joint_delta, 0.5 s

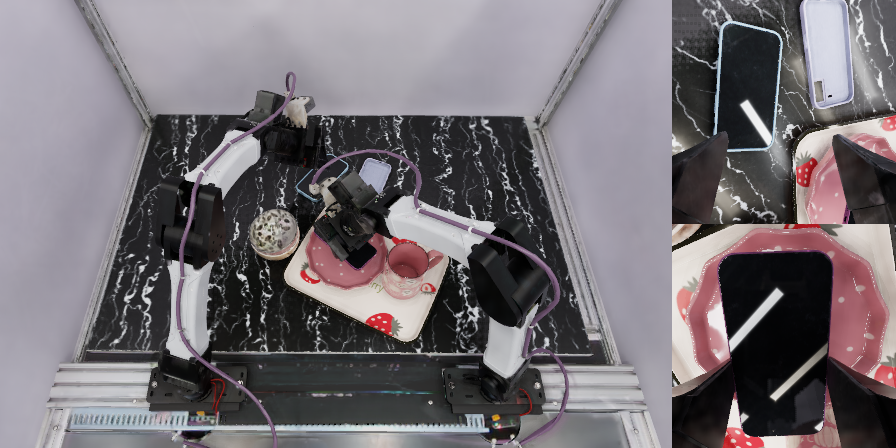R joints 44 108 78 -33 -2 0, 300 -3 81, 32 35 -88, 70 -71 -3, 72. L joints -17 128 108 -30 27 -5, 507 79 113, 42 -60 -69, -47 -79 40, 87. Camera -162 18 959, 50 0 -86, 1 -100 0

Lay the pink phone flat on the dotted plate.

R502504490522526517459 L436624634525332646501
